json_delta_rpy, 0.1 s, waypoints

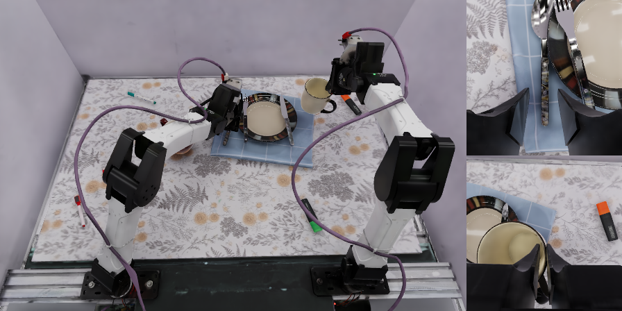R 541 -305 181, 79 12 -60, 10 -99 -7, 8. L 497 14 66, 73 -19 -65, -26 -97 -1, 38. Camera -101 15 831, 52 -2 -86, -2 -100 1

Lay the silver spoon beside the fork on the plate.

{"right": {"rotation": {"roll": -0.2, "pitch": 0.2, "yaw": -0.2}, "grip": 0.00}, "left": {"position": {"x": -1.5, "y": 1.2, "z": -28.6}, "rotation": {"roll": -0.2, "pitch": 0.0, "yaw": 0.2}, "grip": 0.42}}
